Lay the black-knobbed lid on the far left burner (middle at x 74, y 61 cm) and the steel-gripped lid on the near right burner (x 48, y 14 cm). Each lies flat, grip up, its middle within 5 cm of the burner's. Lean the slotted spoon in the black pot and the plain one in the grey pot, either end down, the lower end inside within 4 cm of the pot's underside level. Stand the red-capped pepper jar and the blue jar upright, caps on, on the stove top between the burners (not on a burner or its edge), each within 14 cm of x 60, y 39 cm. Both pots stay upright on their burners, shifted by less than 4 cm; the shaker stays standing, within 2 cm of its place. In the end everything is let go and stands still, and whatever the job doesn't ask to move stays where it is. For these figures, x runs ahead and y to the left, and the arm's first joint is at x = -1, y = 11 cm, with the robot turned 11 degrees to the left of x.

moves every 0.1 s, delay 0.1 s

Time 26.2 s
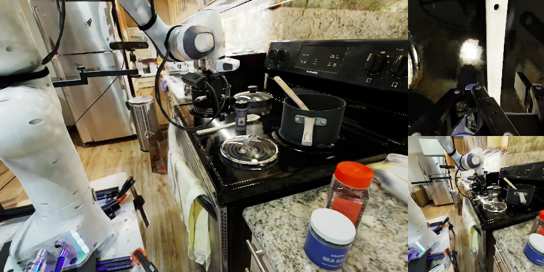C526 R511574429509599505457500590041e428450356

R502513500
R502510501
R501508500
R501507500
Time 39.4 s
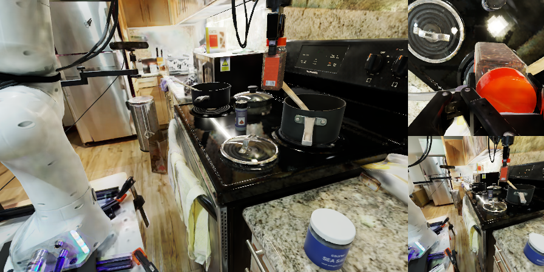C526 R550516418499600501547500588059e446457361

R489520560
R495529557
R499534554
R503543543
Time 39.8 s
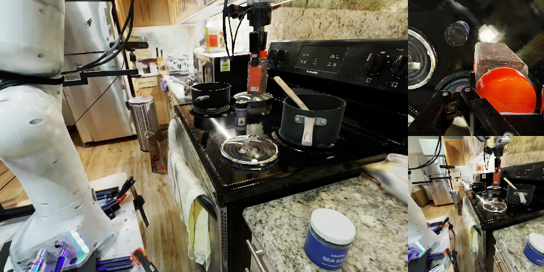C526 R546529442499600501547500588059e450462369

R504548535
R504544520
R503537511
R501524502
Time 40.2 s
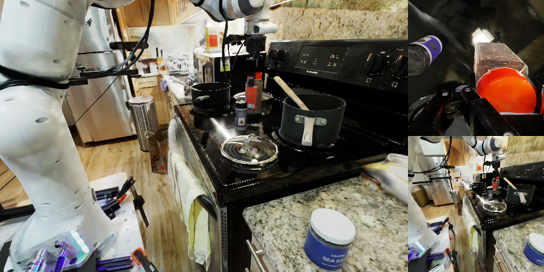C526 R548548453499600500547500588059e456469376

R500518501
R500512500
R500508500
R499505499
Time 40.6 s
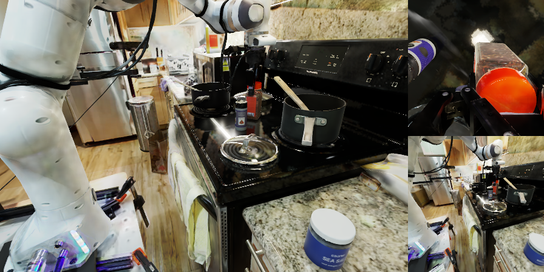C526 R548555453499600500547500588059e456470377

R499503499
hold
hold
hold
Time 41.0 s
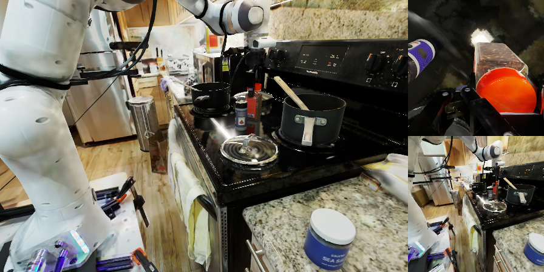C526 R548556453500600501547500588059e456470377

hold
hold
hold
hold
R500501499500500500526
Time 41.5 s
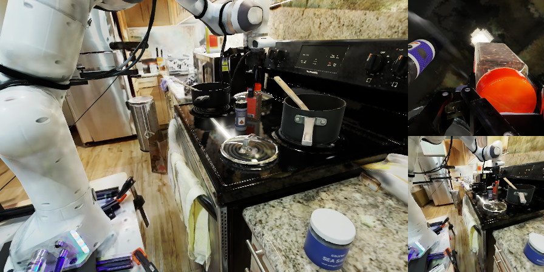C526 R548556453500600500548500588059e456469377

R500500499500500500526
R500490499500500500526
R501476501500500500518
R500460498500500500510
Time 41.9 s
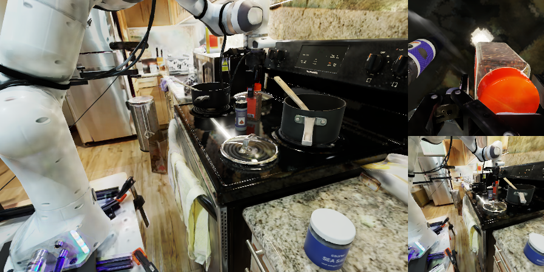C526 R548553453500600500548500588083e455469376

R499456494
R498463474
R497472454
R497484436
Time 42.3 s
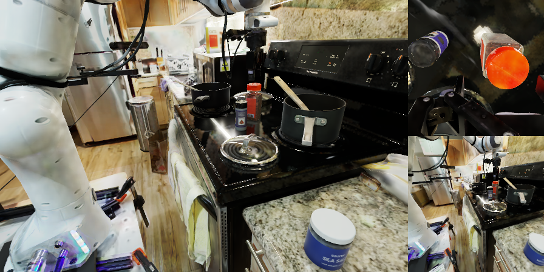C526 R548539442500600499548501588085e451463371

R495489432
R495495431
R496496432
R497498432
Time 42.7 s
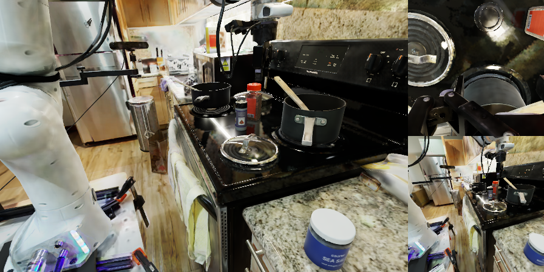C526 R547536413500600499548501588085e441454358

R498499432
R499501432
R501502432501501500500
R502504433
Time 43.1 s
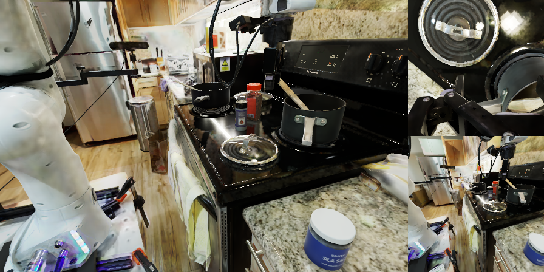C526 R546537383500600500549500587085e433450349

R503506432
R503508432
R503510432
R503512433
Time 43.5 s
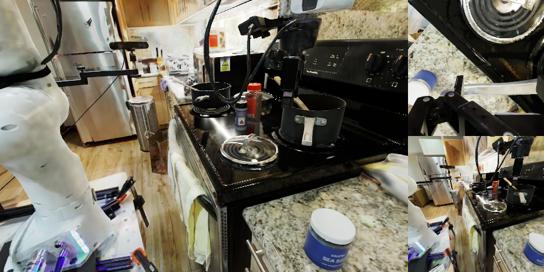C526 R547541354500600500549500587085e431449343

R503514434
R504518435
R505523436
R505532443500501500500
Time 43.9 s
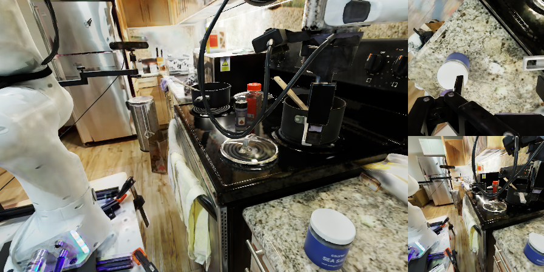C526 R548547329500600500549501587085e432449340

R505538448
R504537468
R504533483
R503522497
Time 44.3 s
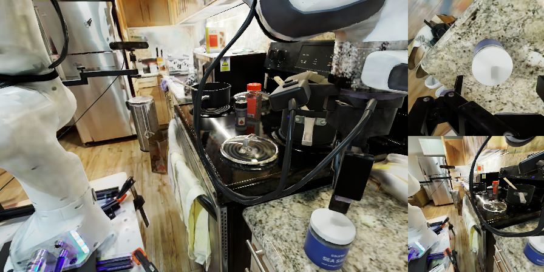C526 R548565310499600499550501587085e441452339

R503515498
R503505499
R502499500
R502497501
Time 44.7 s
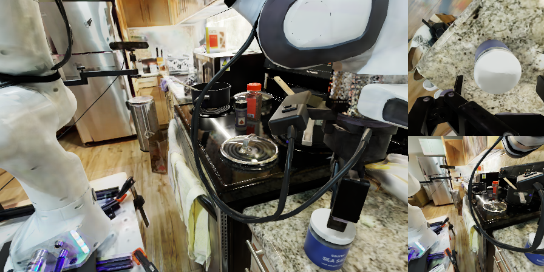C526 R549569309499600499550501587085e444453339

R502497501
R502497501
R502497501
R501498501
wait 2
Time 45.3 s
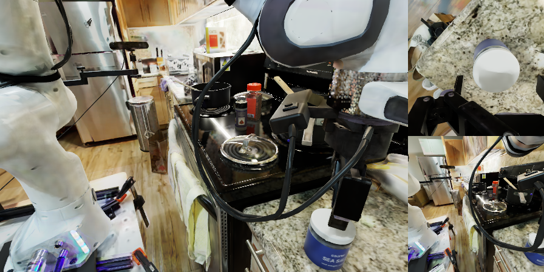C526 R549568310500600500550501587085e445454339

hold
R501513500
R501526500
R502532500
R502527500
R501516500
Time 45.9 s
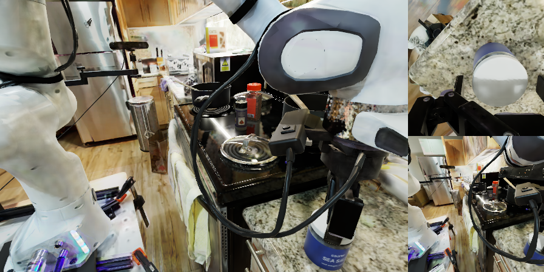C526 R549579310499600500550501587085e448455339

R500513499
R501510499
R501508500
R501504500500500499460
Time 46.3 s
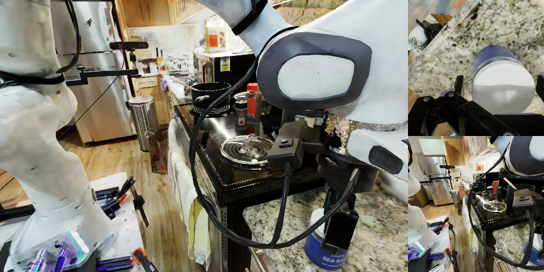C526 R549583310499600500550501587085e450456340

R501503500500500499460
R500501500500500500460
R500501500500500500460
R500501499500500500460
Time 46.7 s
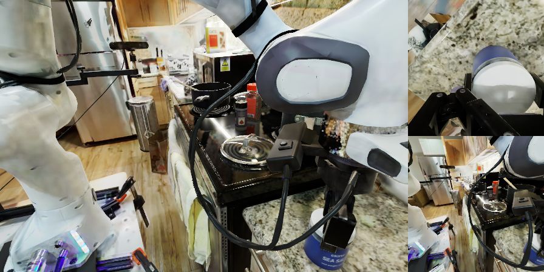C526 R549583310500600500550500587067e451457340

R500501499500500500460
R500491500500500500460
R499481500
R486466510
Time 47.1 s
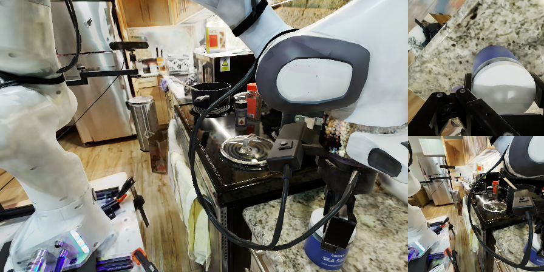C526 R549581310500600500550500587067e447455339

R473458518
R460463534
R457470541
R456478547
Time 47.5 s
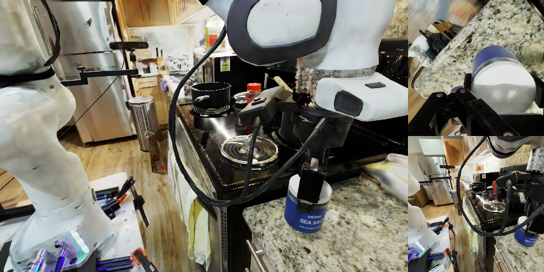C526 R536566322499600501550500587067e429449338

R457479548
R458482550
R460484552
R463487554
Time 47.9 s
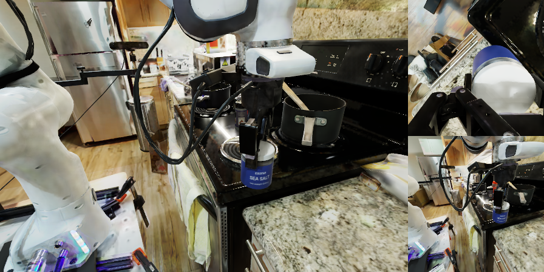C526 R519559343500600500550500587067e409447336

R465488555
R469491558
R472492561
R478495563
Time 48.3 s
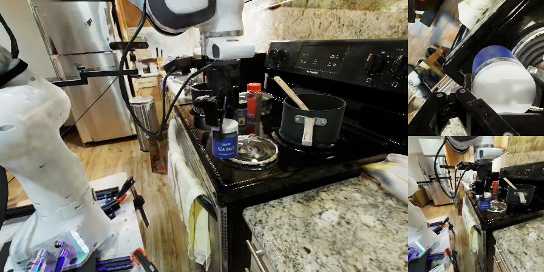C526 R506555367500600500550500587067e399448336

R482496564
R490498566
R497500567
R506504567
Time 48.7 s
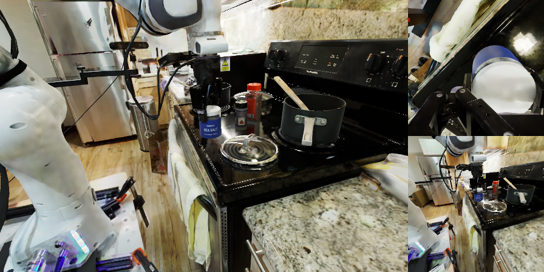C526 R501554394500600500550500587067e402448340

R510506566
R516508565
R520509565
R524510561
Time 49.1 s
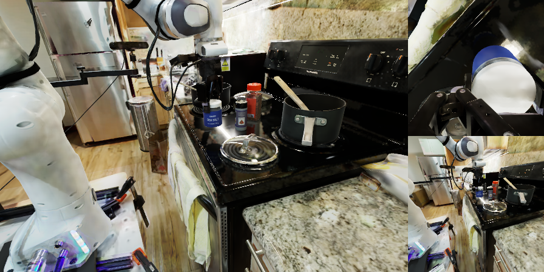C526 R505558421499600500550500587067e419448351

R525511558
R523510546
R519508537
R513507522
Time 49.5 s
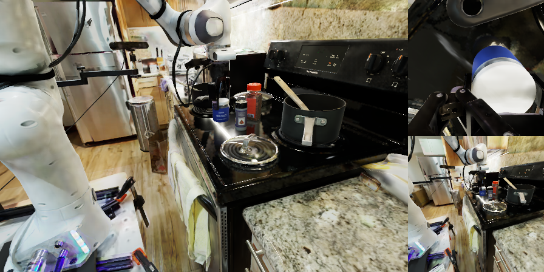C526 R514564442499600501550500587067e435453361

R509507514
R504509505
R502509502
R501507501
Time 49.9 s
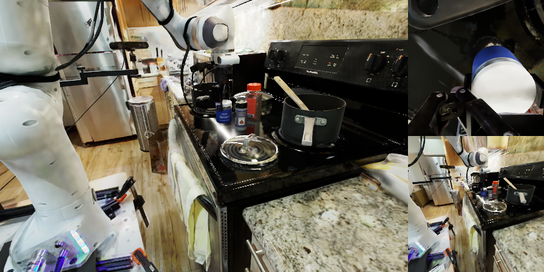C526 R516568445499600500550500587067e440455365

R501505500
R501502500
hold
hold
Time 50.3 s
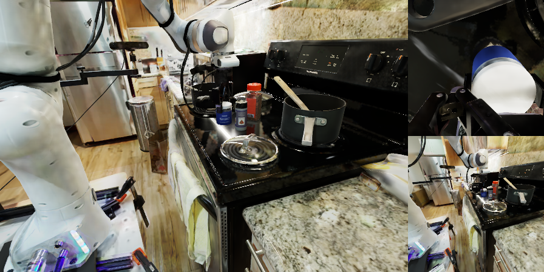C526 R516569445499600500550500587067e441456365

hold
R501500500500500499522
R501500500500500499522
R501493500500500500522
R500485499500500500514
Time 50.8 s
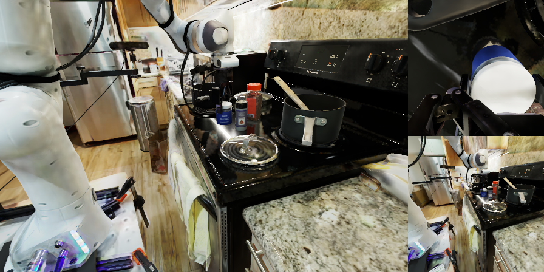C526 R517569445500600500550500587083e440455364

R499473500500500500505
R498468500
R498472500
R499478500
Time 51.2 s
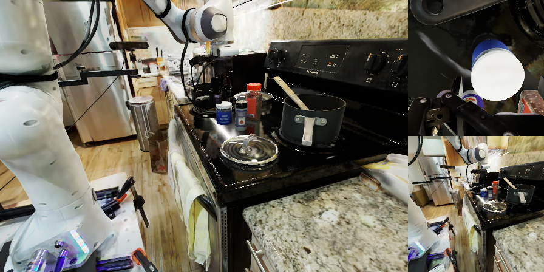C526 R517557445501600500550499586088e437454363

R499486500
R499488500
R499493500
R499497500
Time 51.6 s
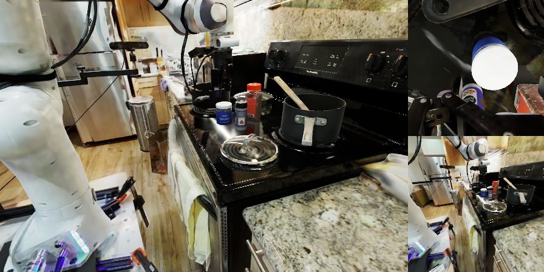C526 R517553445501600500550500586088e436453362

hold
hold
hold
hold
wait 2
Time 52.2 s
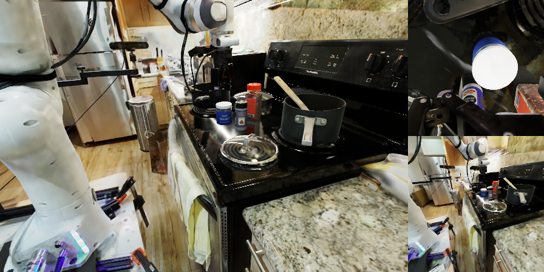C526 R516553445500600500550500587088e435453362

hold
hold
hold
hold
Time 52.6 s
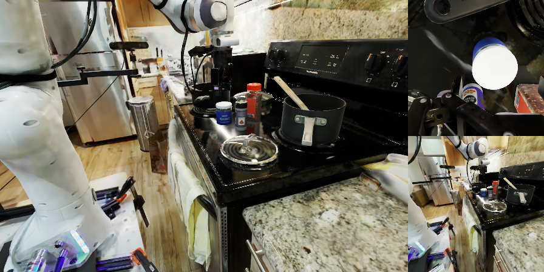C526 R516553445500600500550500587088e435453362

hold
hold
hold
hold
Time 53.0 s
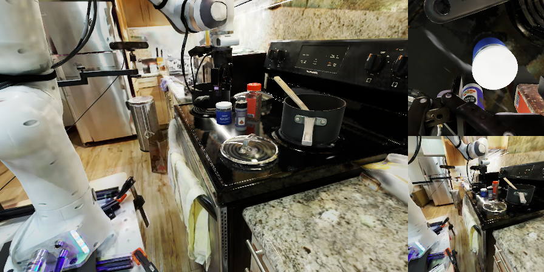C526 R516553445500600500550500587088e435453362

done
